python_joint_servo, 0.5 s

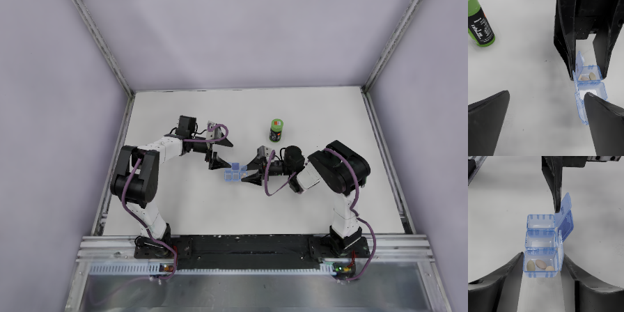R joints 31 114 33 74 -59 -7, 256 17 73, 0 100 -6, 100 0 -1, 41. L joints -13 103 58 -8 72 51, 322 69 108, -5 -97 -25, -100 5 2, 87. Camera -169 19 955, 50 4 -87, 0 -100 -4
right.servo_j([0.538, 1.994, 0.577, 1.293, -1.032, -0.113])
right.gripper.move(0.041)
left.servo_j([-0.235, 1.800, 1.005, -0.136, 1.263, 0.891])
left.gripper.move(0.087)

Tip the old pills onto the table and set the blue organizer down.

right.servo_j([0.535, 2.003, 0.583, 1.300, -1.009, -0.108])
right.gripper.move(0.000)
left.servo_j([-0.254, 1.649, 0.753, -0.016, 1.222, 0.880])
left.gripper.move(0.086)
